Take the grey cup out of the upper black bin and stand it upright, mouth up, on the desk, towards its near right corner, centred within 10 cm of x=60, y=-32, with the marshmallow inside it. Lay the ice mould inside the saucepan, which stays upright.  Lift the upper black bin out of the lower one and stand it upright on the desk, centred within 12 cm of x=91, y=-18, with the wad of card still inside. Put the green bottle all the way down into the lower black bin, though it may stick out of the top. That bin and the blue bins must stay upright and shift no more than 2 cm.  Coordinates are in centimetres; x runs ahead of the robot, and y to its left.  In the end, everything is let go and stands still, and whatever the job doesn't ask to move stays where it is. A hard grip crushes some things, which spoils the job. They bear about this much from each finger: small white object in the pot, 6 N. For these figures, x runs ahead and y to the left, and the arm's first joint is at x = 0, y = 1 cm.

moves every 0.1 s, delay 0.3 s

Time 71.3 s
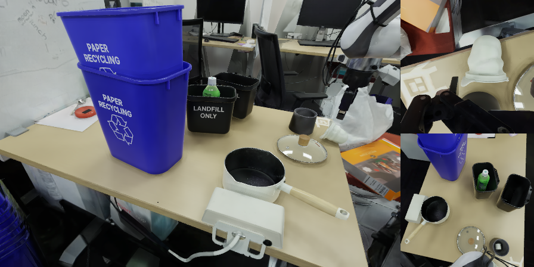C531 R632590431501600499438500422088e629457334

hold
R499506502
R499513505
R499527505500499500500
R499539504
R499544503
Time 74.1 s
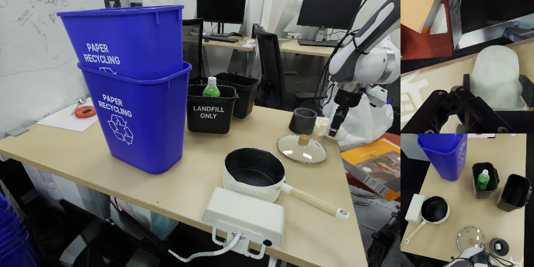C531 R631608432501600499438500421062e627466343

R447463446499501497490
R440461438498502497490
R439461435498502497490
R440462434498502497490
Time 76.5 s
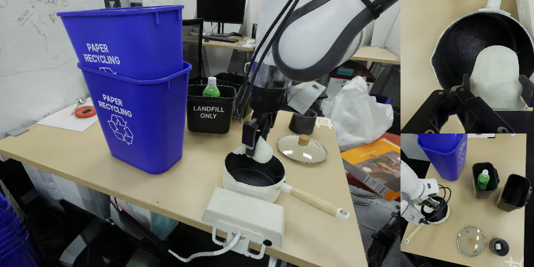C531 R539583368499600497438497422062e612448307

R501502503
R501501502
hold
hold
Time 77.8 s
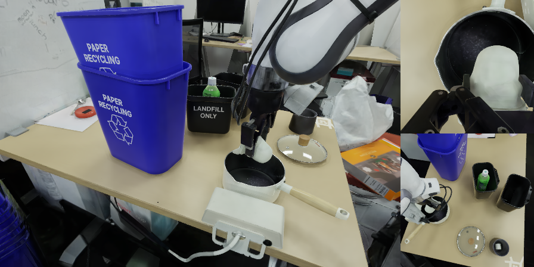C531 R540584369502600498437500423062e610449308

R497557501
R496549502
R495539502
R494527503
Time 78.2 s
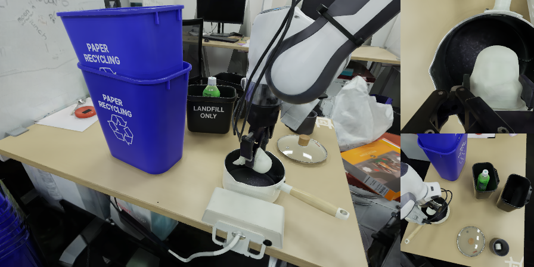C531 R541594369505600498437502423062e606452311

R492519503
R495512501
R498509498
R498506498500500502514
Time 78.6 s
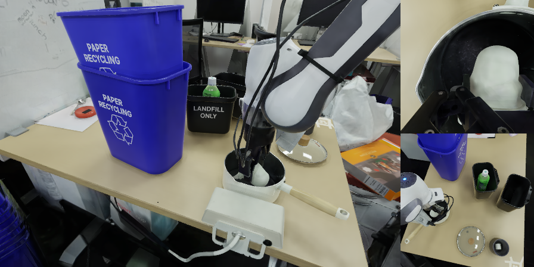C531 R541606369506600498437502423062e600457315

R498504498500500502509
R497503498500500502509
R497503498
R497503498
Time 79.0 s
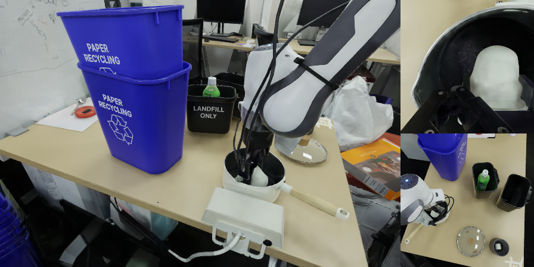C531 R541608369506600498437502423065e598459316

R497503498
R498503498
R500502498
R501501498
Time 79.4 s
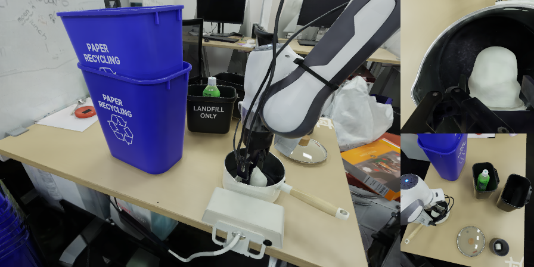C531 R541608369505600499437502422071e598459316

R502500499
R502499499
R504492498
R506485497
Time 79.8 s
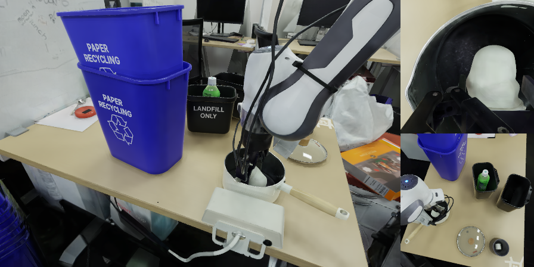C531 R540609369504600499437502423071e598459316

R506469497
R505454497
R504440497
R504432497
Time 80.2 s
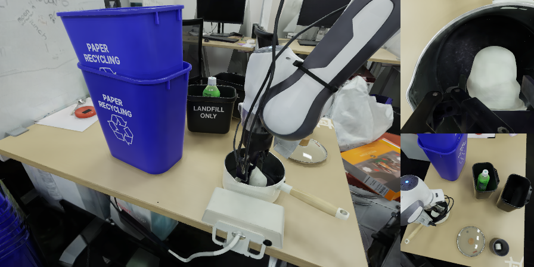C531 R540609369504600499436502423071e599458316

R505431497
R506434497
R507446497500499498518
R507458498500499498518
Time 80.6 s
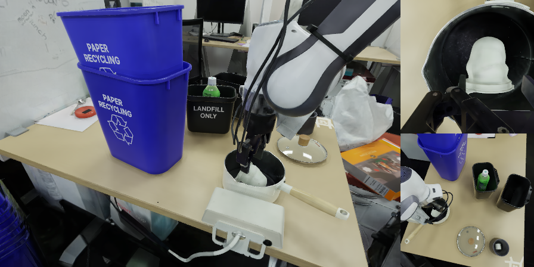C531 R539595369502600499436501423071e605453312

R507474499500499498515
R508486499500499497506
R508493500500499497500
R508495500500499497500
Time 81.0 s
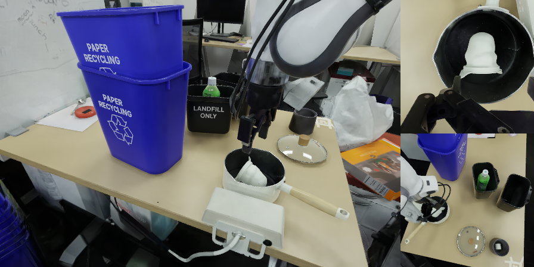C531 R538580369501600499436500423086e612448306

R508495500500499497500
R508495500500499497500
R507495501
R505494502
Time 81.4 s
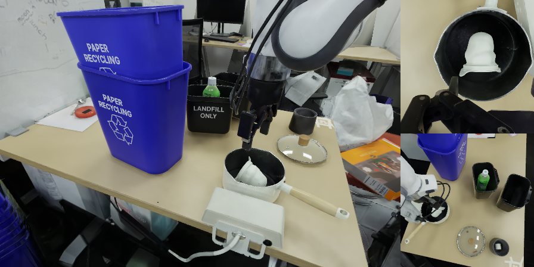C531 R538579369501600499436500423089e613447305

R502495502
R501497501
hold
hold
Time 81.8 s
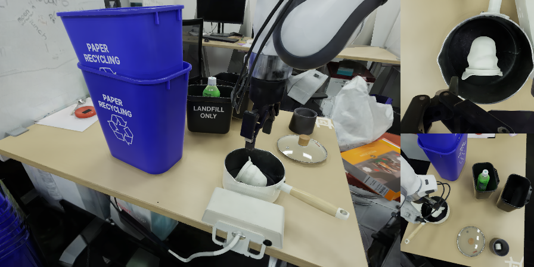C531 R540578369503600498437501422089e613447305

R499502499
R499502499
R499502499
R499502499
R499502499
R499502499
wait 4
